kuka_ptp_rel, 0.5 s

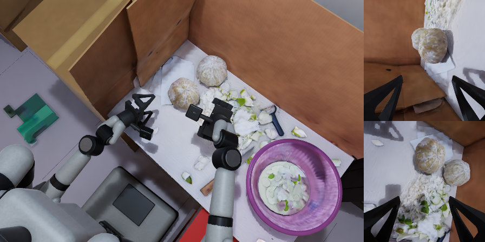R joints -31 47 -31 -105 -10 8 -62, 537 -114 164, 26 51 -82, 91 16 39, 89. L joints 39 9 -15 -143 -92 -2 -38, 453 79 123, 90 -21 -38, -40 -8 -91, 88. Camera 249 -225 1122, 22 17 -96, 61 -79 0

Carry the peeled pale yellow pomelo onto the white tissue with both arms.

R: PTP_REL {A1 -0.08, A2 -0.26, A3 -0.10, A4 0.23, A5 0.09, A6 0.01, A7 -0.10}
R: GRIP(89.6)
L: PTP_REL {A1 -0.02, A2 0.03, A3 -0.42, A4 0.04, A5 -0.32, A6 0.28, A7 0.05}
L: GRIP(89.6)
